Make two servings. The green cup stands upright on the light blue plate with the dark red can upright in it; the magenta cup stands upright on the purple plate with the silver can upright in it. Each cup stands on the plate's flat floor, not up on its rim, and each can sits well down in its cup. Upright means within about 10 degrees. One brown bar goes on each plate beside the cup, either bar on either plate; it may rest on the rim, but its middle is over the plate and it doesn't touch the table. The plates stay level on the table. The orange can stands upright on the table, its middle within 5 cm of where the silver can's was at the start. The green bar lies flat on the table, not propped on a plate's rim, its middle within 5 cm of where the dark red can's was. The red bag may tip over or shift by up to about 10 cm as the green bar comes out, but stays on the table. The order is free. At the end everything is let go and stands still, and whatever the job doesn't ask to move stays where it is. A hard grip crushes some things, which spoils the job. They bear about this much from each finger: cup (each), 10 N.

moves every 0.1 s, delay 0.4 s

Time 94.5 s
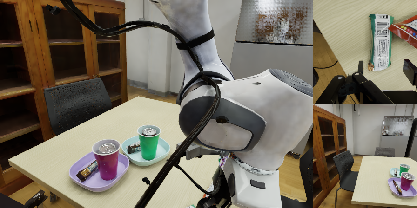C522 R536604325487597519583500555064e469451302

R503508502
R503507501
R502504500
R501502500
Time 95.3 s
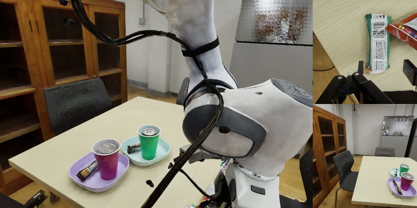C522 R537607326487597520585501553064e472454303

R499498499
R499498499
R499498499
R499498500
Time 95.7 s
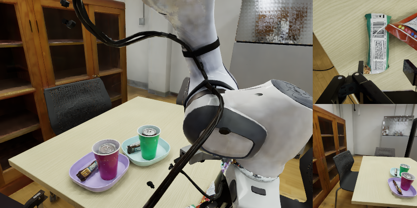C522 R537608326487597520584500554064e472454303

R499498500
R498508501
R498519502
R497530503501501500500
R497541503
R498541502
R500538503499501501500
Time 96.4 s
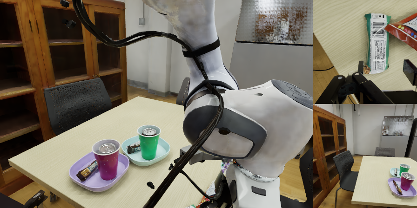C522 R537608327487597520584500554064e474455303

R503527503499501501488
R504517503499501500488
R505510503500500500490
R504506502
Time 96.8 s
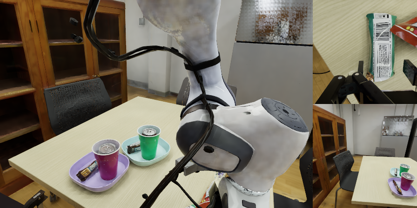C522 R535616327487597521585499553064e477458304

R503504502
R503505501
R502505501
R501504501
